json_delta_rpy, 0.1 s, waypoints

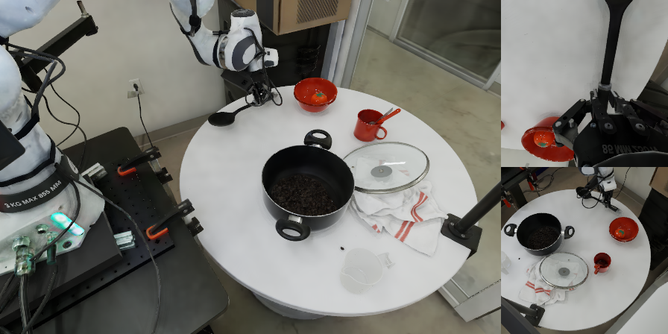R 673 276 41, 18 2 -98, -15 99 -1, 27. Camera 141 -474 690, 36 56 -75, 82 -56 -3

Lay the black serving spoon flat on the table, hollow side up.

{"arm": {"position": {"x": 17.4, "y": 3.0, "z": -18.6}, "rotation": {"roll": 0.6, "pitch": -2.1, "yaw": -1.8}, "grip": 0.00}}
